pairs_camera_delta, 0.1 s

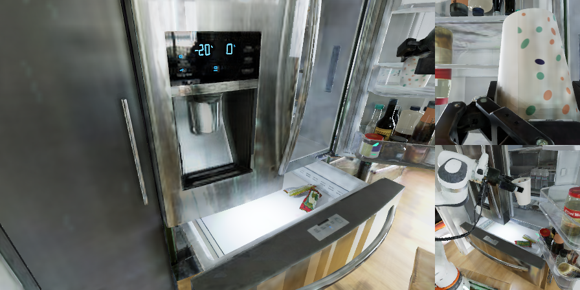R 598 -253 619, 38 2 92, -91 -15 38, 82. Camera 747, -2 -90 -43

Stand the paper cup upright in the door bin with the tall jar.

position x=+35 y=-44 z=-24 rotation rx=+2.4 ry=+2.9 rz=+0.7 grip=-1
